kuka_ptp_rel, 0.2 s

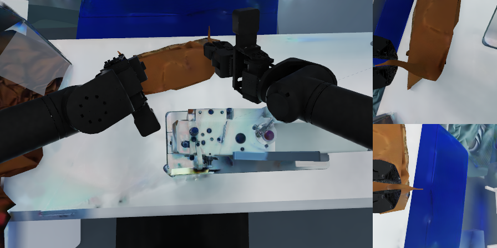R joints 88 -154 -53 -79 -129 1 -21, 626 -69 91, 59 28 -76, 24 -96 -16, 8. L joints -85 35 -111 -92 -34 10 -63, 558 154 101, 40 13 -91, -42 91 -5, 8. Camera 321 20 862, 11 -3 -99, 0 -100 3

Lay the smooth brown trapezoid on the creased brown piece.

R: PTP_REL {A1 0.12, A2 0.87, A3 1.37, A4 3.06, A5 4.03, A6 1.89, A7 10.89}
R: GRIP(0.0)
L: PTP_REL {A1 -0.62, A2 -0.27, A3 -0.91, A4 0.02, A5 -1.47, A6 -2.06, A7 1.12}
L: GRIP(0.0)
